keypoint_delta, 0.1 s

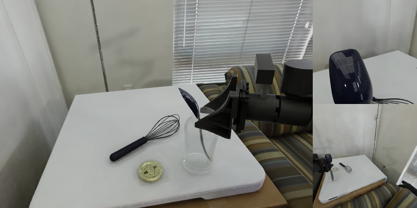R 102 268 383, -93 7 37, 37 -1 93, 57. Camera 431, -1 51 86, 100 3 0

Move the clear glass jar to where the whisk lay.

R500504497514499536483502459
